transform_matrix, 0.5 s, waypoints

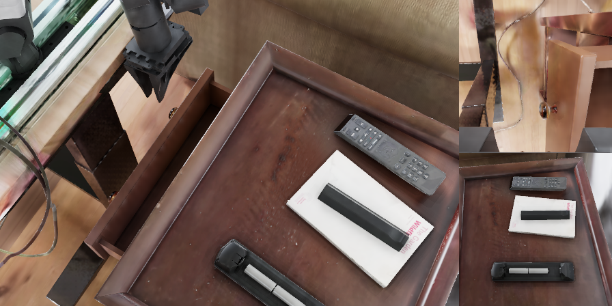R 181 95 227, 20 -5 -98, 98 2 20, 24. Camera 540 -226 1025, -22 34 -92, 85 53 0
matrix: -0.014 0.980 0.197 0.181 0.999 0.023 -0.046 0.095 -0.050 0.196 -0.979 0.227; gripper: 0.024

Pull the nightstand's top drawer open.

matrix: -0.018 0.937 0.348 0.256 0.999 0.032 -0.035 0.108 -0.044 0.347 -0.937 0.252; gripper: 0.003
